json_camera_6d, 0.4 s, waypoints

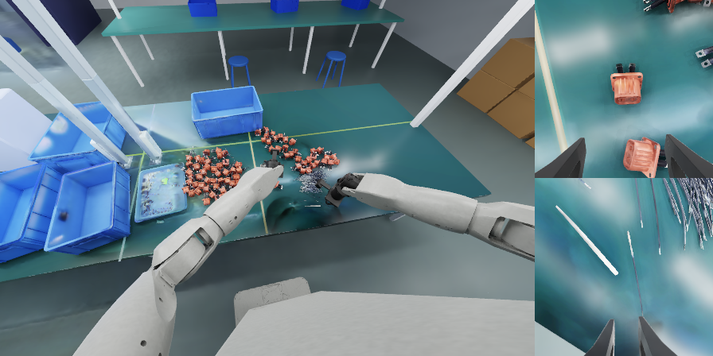R 309 119 860, -12 47 88, 61 -66 43, 17. L 31 -38 907, 4 0 100, 99 10 -4, 57. Base. Head -12 57. Camera 852, 2 -55 -84
{"right": {"position": [0.309, 0.119, 0.860], "rotation": [-0.780, -0.589, 0.209, 0.614, -0.660, 0.433], "gripper": 0.017}, "left": {"position": [0.031, -0.038, 0.907], "rotation": [0.103, -0.995, -0.005, 0.994, 0.103, -0.044], "gripper": 0.057}, "base": [0.000, 0.000, 0.000], "head": [-0.205, 1.002]}

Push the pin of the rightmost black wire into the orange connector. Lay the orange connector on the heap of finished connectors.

{"right": {"position": [0.316, 0.117, 0.866], "rotation": [-0.838, -0.497, 0.226, 0.543, -0.711, 0.448], "gripper": 0.018}, "left": {"position": [0.036, -0.032, 0.926], "rotation": [0.108, -0.991, 0.072, 0.993, 0.105, -0.048], "gripper": 0.058}, "base": [0.000, 0.000, 0.000], "head": [-0.205, 1.002]}
